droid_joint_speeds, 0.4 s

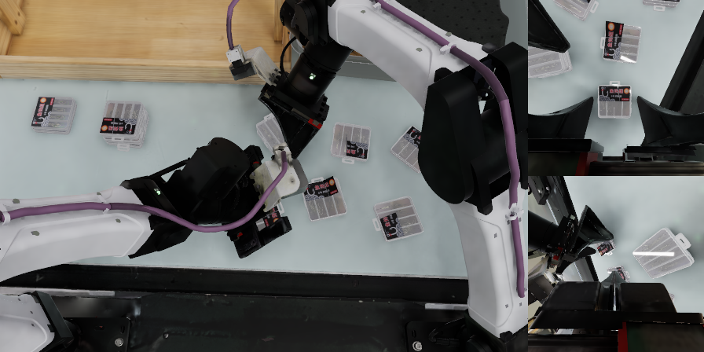R joints 30 134 115 -81 -38 -42, 291 -36 81, -44 46 -77, 79 -22 -57, 0. L joints -51 93 36 10 13 13, 205 11 24, 26 -66 -71, -93 -36 0, 87. Camera 0 -1 708, 36 1 -93, 1 -100 -1

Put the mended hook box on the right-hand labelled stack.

[0.01, 0.00, 0.01, -0.01, 0.01, -0.01, 1.00, -0.01, 0.00, 0.00, 0.00, -0.01, -0.01, 0.00]
